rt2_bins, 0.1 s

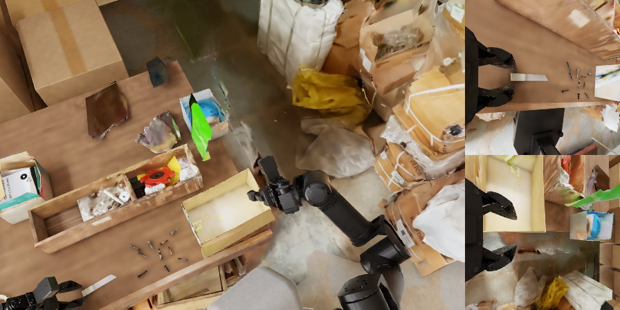R 501 -246 911, 54 4 -84, 6 -100 0, 62. L 433 452 815, 9 -56 -82, -99 -16 0, 37. Camera 71 53 2140, 43 -19 -88, -41 -91 0

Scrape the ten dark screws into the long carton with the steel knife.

0 128 128 128 128 128 128 96 128 128 127 128 128 128 155
